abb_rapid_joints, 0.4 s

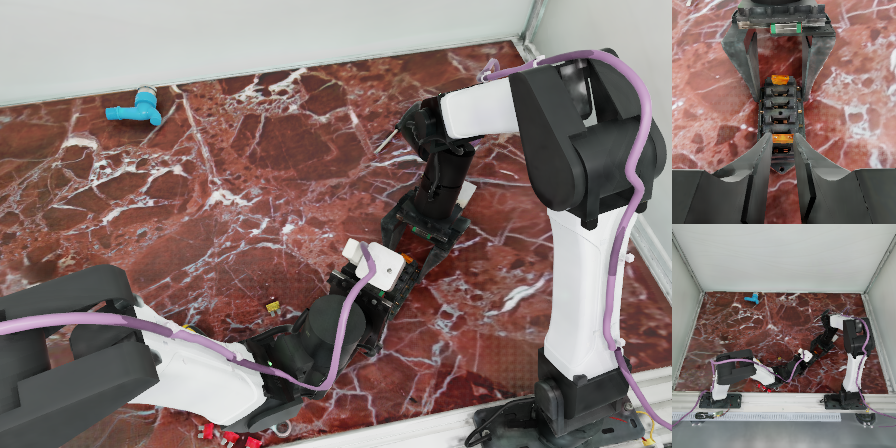R joints 9 118 71 -56 -17 51, 266 -185 10, -26 25 -93, 69 72 0, 53. L joints -75 113 44 52 -29 -7, 201 -126 70, 69 -68 -26, -70 -71 -2, 18. Camera -118 -3 724, 55 -11 -83, -19 -98 0
T_ROB_R: MoveAbsJ [9.3,117.8,71.1,-56.1,-16.8,51.4], vmax, fine, tool0;
T_ROB_R: g_MoveTo 52.7;
T_ROB_L: MoveAbsJ [-74.9,112.5,43.6,51.9,-29.3,-7.3], vmax, fine, tool0;
T_ROB_L: g_MoveTo 17.6;

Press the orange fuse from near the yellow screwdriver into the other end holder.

T_ROB_R: MoveAbsJ [9.3,119.9,70.1,-51.6,-11.0,51.7], vmax, fine, tool0;
T_ROB_R: g_MoveTo 11.4;
T_ROB_L: MoveAbsJ [-74.9,112.3,44.0,48.3,-29.8,-7.4], vmax, fine, tool0;
T_ROB_L: g_MoveTo 0.0;
